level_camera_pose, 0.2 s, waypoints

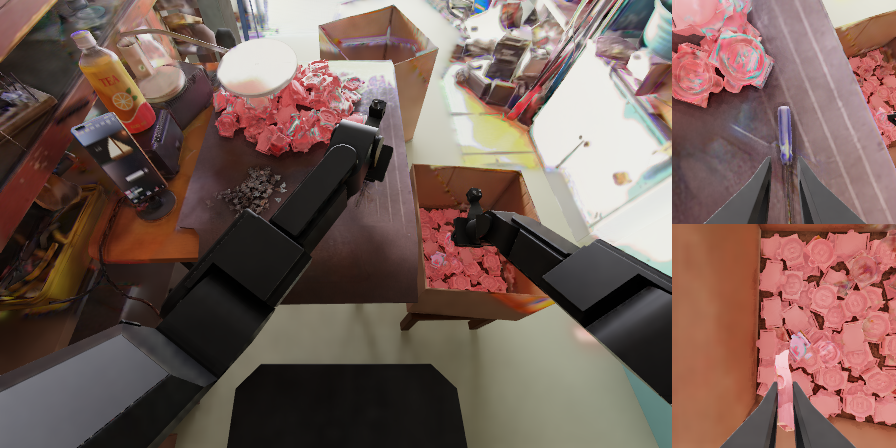R 317 704 369, -15 94 32, 99 16 2, 11. L 62 485 420, 18 87 45, 93 0 -37, 20. Base. Camera 921, 0 86 50, 100 0 0
R579676342485594532599516502011 L515621355518587545593500463020 B500500500

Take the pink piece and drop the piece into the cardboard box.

R580676342485594531599515501000 L516622355519587545593499463020
